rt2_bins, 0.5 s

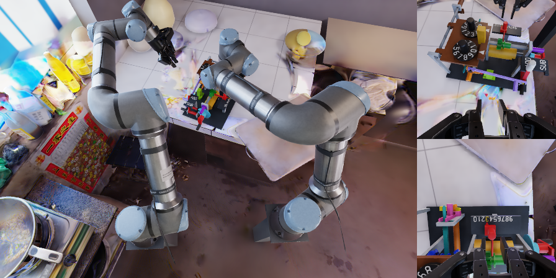R 626 -80 177, 0 1 -100, -89 46 0, 26. L 768 171 232, -12 -47 -88, -95 30 -3, 30. Camera -122 18 1068, 47 0 -89, -4 -100 -2

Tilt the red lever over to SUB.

0 128 128 128 128 128 128 176 53 120 113 120 113 109 169
